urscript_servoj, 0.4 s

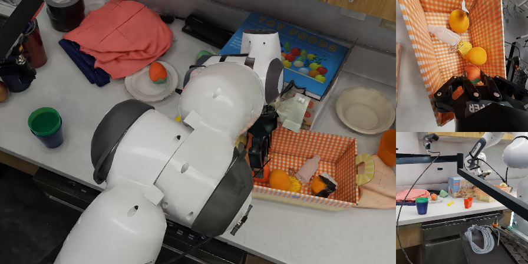R joints -5 40 18 -94 -30 107 -84, 585 29 56, -30 -35 -89, -87 -28 41, 41. Camera 66 -216 1060, 42 36 -84, 66 -76 0
servoj([-0.0886, 0.7050, 0.3128, -1.6376, -0.5205, 1.8754, -1.4708])
rq_move(135)

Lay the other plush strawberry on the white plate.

servoj([-0.2443, 0.4467, 0.4078, -1.8679, -0.3586, 2.0920, -1.5827])
rq_move(253)
